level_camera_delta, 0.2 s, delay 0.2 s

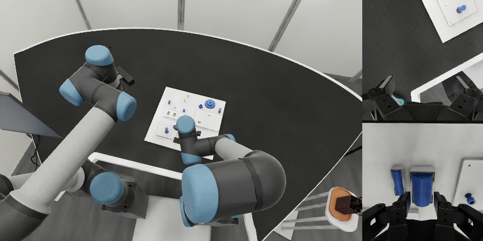R 61 1001 465, 10 94 32, -96 0 28, 35. L -252 766 476, -2 100 -3, 71 0 -71, 85. Camera 1061, 2 88 47, 100 -2 0

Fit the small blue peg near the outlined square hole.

R498488516497500501500 L500500500
